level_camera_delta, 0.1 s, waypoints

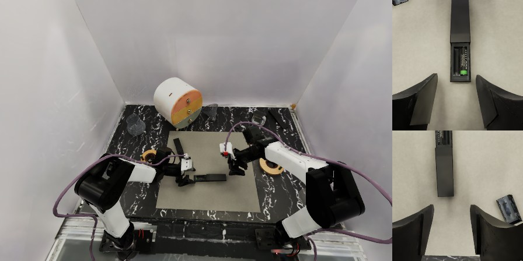R 133 728 359, -71 71 3, 1 -3 100, 55. L -35 785 344, 92 40 4, 3 4 -100, 56. Camera 817, -2 78 62, 100 3 0

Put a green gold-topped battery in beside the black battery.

R563500493497498470499 L504508496496501502501
